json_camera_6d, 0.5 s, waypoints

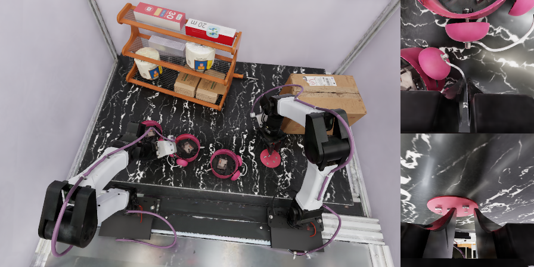R 308 68 937, 7 61 79, 90 -38 21, 25. L -188 85 912, 42 12 90, 21 95 -22, 5. Camera 882, 1 -45 -89
{"right": {"position": [0.308, 0.068, 0.937], "rotation": [-0.432, -0.696, 0.573, 0.899, -0.383, 0.212], "gripper": 0.025}, "left": {"position": [-0.188, 0.085, 0.912], "rotation": [0.883, -0.278, -0.379, 0.206, 0.953, -0.220], "gripper": 0.005}}

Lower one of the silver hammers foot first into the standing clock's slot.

{"right": {"position": [0.308, 0.068, 0.944], "rotation": [-0.429, -0.684, 0.590, 0.900, -0.380, 0.214], "gripper": 0.024}, "left": {"position": [-0.188, 0.085, 0.912], "rotation": [0.883, -0.275, -0.380, 0.203, 0.954, -0.219], "gripper": 0.000}}
